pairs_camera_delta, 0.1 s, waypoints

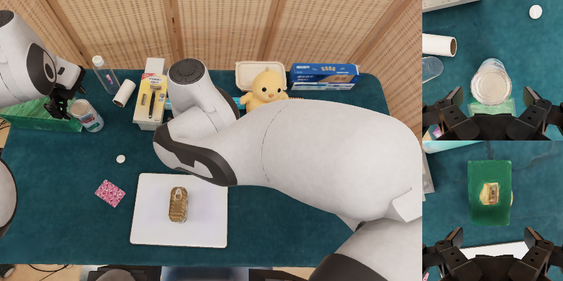R -55 -12 788, -3 36 93, 98 18 -4, 85. L -423 -113 803, -1 38 93, -24 90 -37, 85. Camera 856, 1 -37 -93

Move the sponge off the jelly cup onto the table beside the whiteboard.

R: position x=+1 y=-26 z=+31 rotation rx=-0.5 ry=+0.9 rz=-0.4 grip=-1 | L: position x=+0 y=+0 z=-1 rotation rx=+0.3 ry=-0.3 rz=-0.2
